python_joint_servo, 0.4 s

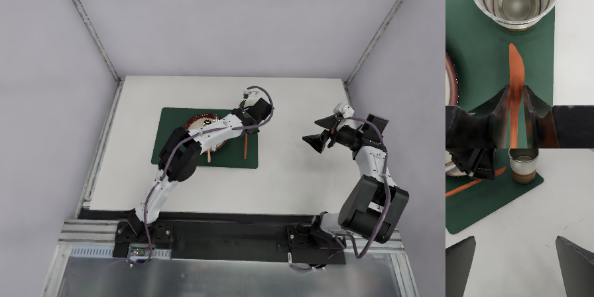R joints -24 79 48 -12 -73 -40, 337 -287 195, 60 78 -19, 79 -61 -2, 86. L joints -49 134 113 -34 -30 -38, 426 -66 78, 70 -3 -72, -2 -100 2, 12. Camera -166 15 950, 49 2 -87, 3 -100 -1
right.servo_j([-0.427, 1.377, 0.842, -0.209, -1.280, -0.700])
right.gripper.move(0.086)
left.servo_j([-0.849, 2.340, 1.979, -0.599, -0.520, -0.655])
left.gripper.move(0.012)

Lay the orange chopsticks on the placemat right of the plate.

right.gripper.move(0.087)
left.servo_j([-0.866, 2.467, 2.045, -0.569, -0.573, -0.687])
left.gripper.move(0.000)
